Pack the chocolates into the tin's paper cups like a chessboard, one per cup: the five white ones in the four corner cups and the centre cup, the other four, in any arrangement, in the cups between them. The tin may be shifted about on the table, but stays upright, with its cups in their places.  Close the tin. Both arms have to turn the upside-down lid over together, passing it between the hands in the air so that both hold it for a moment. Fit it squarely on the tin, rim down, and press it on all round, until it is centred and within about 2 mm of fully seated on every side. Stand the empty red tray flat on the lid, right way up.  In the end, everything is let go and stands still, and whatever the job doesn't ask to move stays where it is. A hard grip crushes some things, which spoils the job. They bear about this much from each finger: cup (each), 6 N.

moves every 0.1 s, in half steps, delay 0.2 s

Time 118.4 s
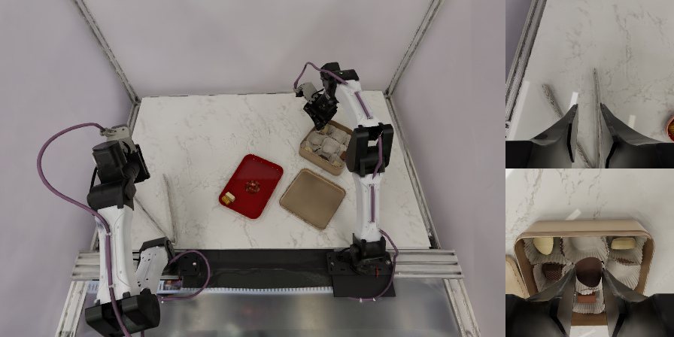C560 R552712419474594522561498579028 L405679359480559578597499526023

R493500496
R497498497
hold
hold
R502498499
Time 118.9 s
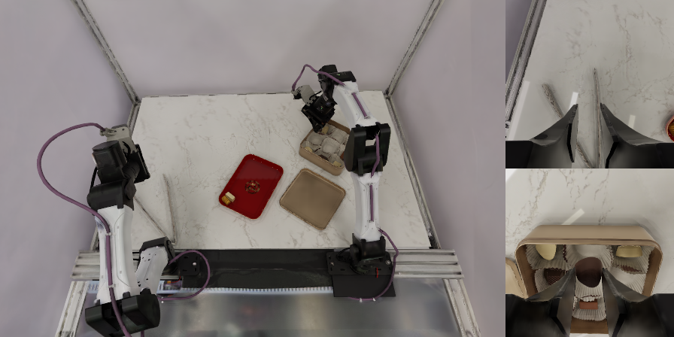C560 R550714419473594520559501580028 L405679359480559578597499526023

R502496501
R501492502
R501490502
R501490502
R501492502
R501490502
R501490502
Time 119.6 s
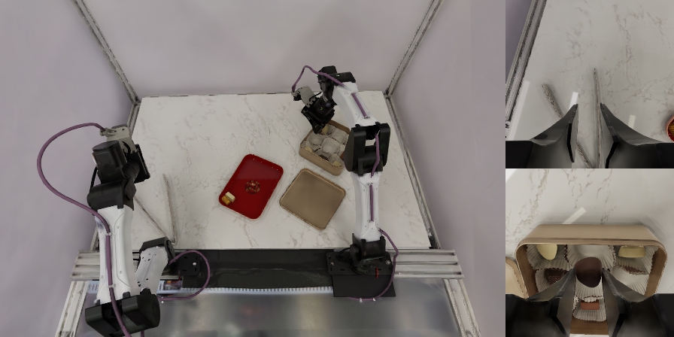C560 R550715418473594518559502580028 L405679359480559578597499526023

R501490502
R501490502
R501490502
R502492501
R502496501
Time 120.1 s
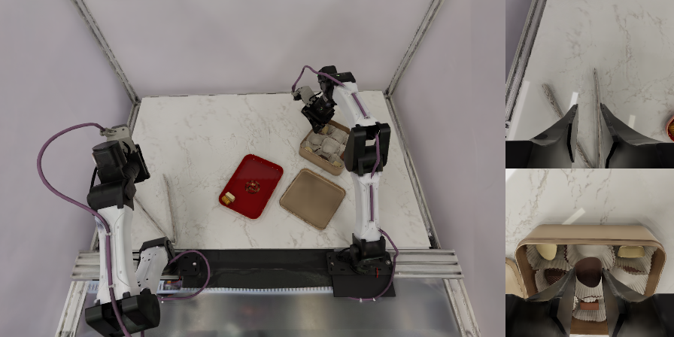C560 R550715418473594519559501580028 L405679359480559578597499526023

hold
R503510511504500499490
R502522521510500501490
R502540520510500501490
R502552515506500500490
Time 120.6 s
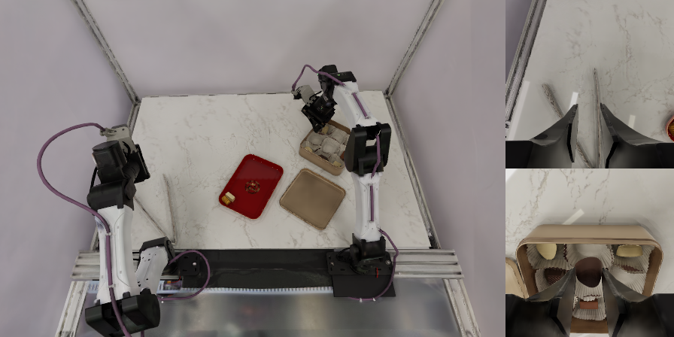C560 R550714419472594520559500580028 L405679359480559578597499526023

R503554511
R503552511502500499490
R506558502499500498490
R507560498494500498490
R507552496494500498490
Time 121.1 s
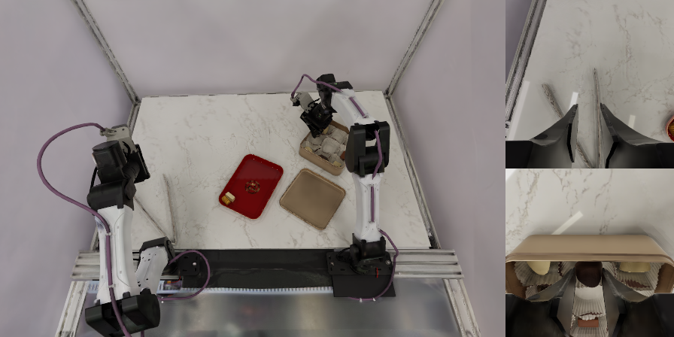C560 R550723419472594521559499580028 L405679359480559578597499526023

R507540498
R506534500
R505532497
R506534495494500498490
R506534495494500498490
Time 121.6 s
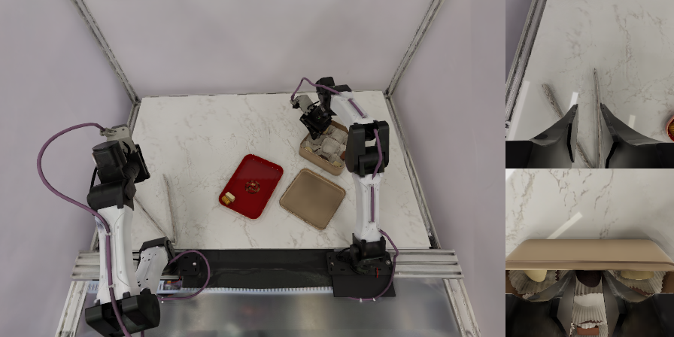C560 R550726419472593522560499580028 L405679359480559578597499526023

R506532494494500498490
R506526495494500498490
R503524497
R501520496
R501512498
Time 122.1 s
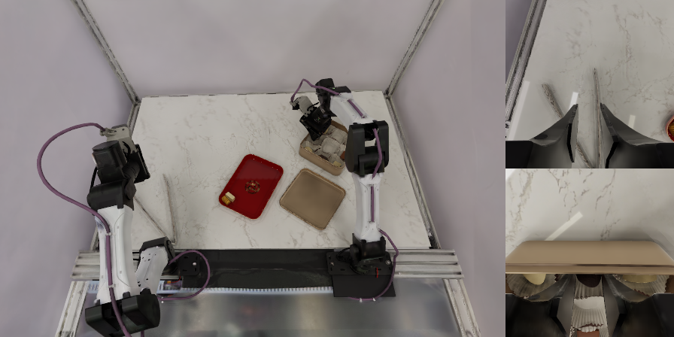C560 R550728419472594521559500580028 L405679359480559578597499526023

hold
R499496502
R499496502
R499496502
R501496502
R501496502
R500496500
R499496502
hold
R499496502
R499494502500500500514
R500492500500500500505
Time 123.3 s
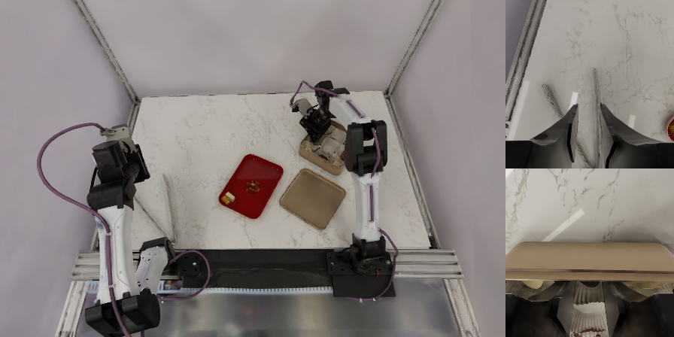C560 R550730418473594519559501580028 L405679359480559578597499526023

R502452499504500499500
R505414497508500500495
R499368481506494500500
R492332464504488499500
R446354438508464500500
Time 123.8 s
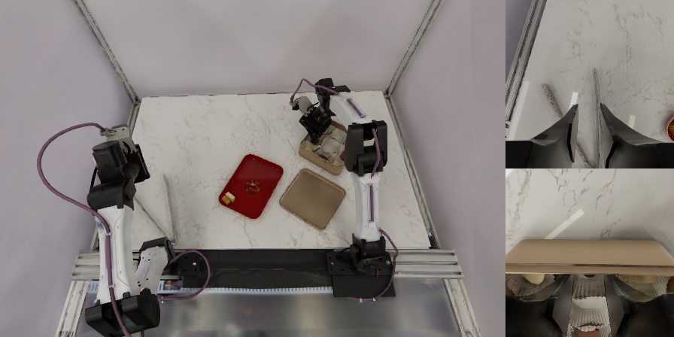C560 R550726419473594520559500581033 L405679359480559578597499526023

R405394415511444499500
R366446384504428499500
R344480373500420500500
R350496375498422499500
R363496381499424502500
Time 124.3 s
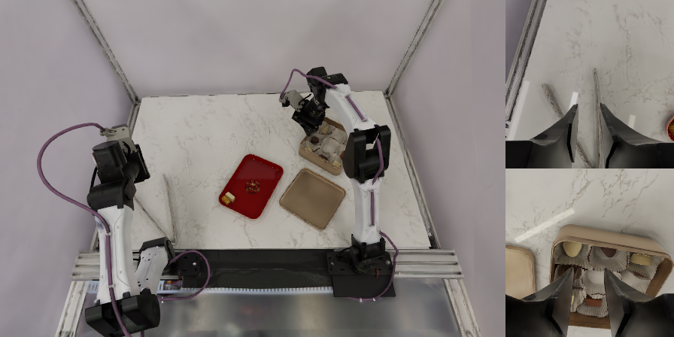C560 R538709409470594516537495593033 L405679359480559578597499526023

R366490384503426505500
R366484384502424507500
R365498380499424504500
R368512378493424502500
R373514374492424500500
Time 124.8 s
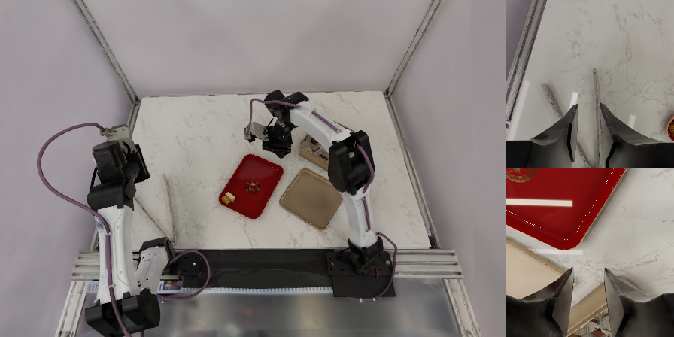C560 R510713388470595498489498599033 L405679359480559578597499526023

R376516377488424498500
R377516381490426499500
R379512382490428499500
R397508400491440502500
R411504421493452504500
